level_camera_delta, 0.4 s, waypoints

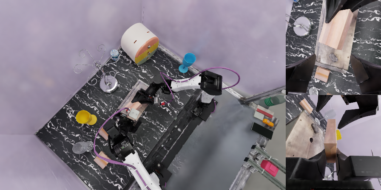R -37 838 196, -64 3 -77, -38 -88 28, 21. L -77 822 109, 21 60 77, 89 20 -40, 90. Camera 1056, 1 96 28, 100 -1 0

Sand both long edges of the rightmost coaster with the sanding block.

R504486500428503418479 L492504504536471488501
